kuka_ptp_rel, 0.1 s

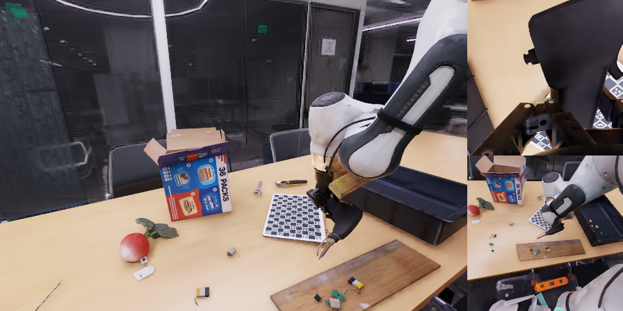R joints 24 5 -26 -143 -36 152 37, 487 -59 134, 10 -32 -94, 17 94 -30, 45. Camera 106 480 506, 83 -46 -32, -49 -87 -2

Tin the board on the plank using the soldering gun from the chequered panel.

PTP_REL {A1 -1.26, A2 2.52, A3 1.30, A4 3.10, A5 3.42, A6 -0.59, A7 -2.81}
GRIP(5.3)
